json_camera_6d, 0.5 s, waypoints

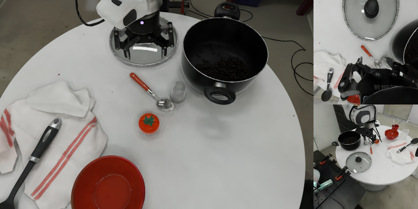R -29 -129 551, 1 45 89, 100 -4 1, 88. Camera 549, 0 -45 -89
{"arm": {"position": [-0.029, -0.129, 0.551], "rotation": [-0.043, -0.891, 0.452, 0.999, -0.044, 0.010], "gripper": 0.088}}

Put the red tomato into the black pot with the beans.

{"arm": {"position": [-0.019, 0.009, 0.516], "rotation": [0.083, -0.891, 0.447, 0.997, 0.074, -0.039], "gripper": 0.088}}
